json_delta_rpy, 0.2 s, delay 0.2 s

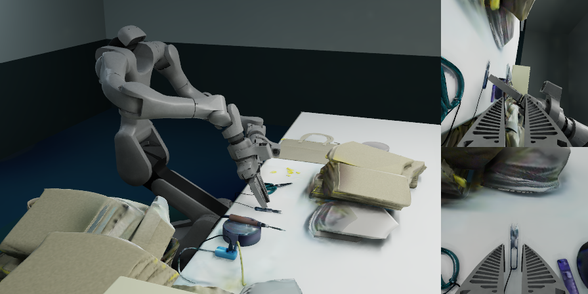R 617 -219 36, 42 3 -91, 7 -100 0, 35. L 561 -109 117, 30 -95 -8, 14 -4 99, 40. Camera 998 -1730 808, -32 88 -34, 94 34 0

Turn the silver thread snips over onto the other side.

{"right": {"position": {"x": 0.3, "y": -0.6, "z": -5.2}, "rotation": {"roll": -0.2, "pitch": 0.1, "yaw": -0.1}, "grip": 0.25}}
